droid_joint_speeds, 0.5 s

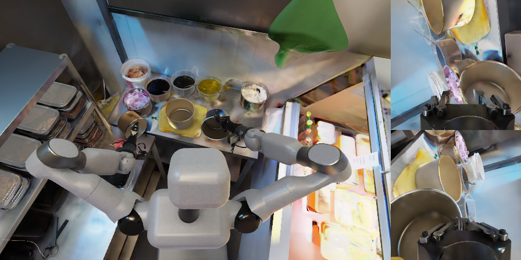R joints -92 -38 38 121 29 2 15, 542 -139 202, 72 56 -41, 45 7 89, 6. L joints 89 49 -22 -135 -39 35 -39, 513 298 166, 92 1 -40, -38 33 -86, 43. Camera -148 -21 1243, 50 -1 -86, -2 -100 0

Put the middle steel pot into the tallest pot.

[0.07, -0.26, 0.37, -0.40, 1.06, 0.04, -0.81, 1.00, 0.00, 0.00, 0.00, 0.00, 0.00, 0.00, 0.00, 0.49]
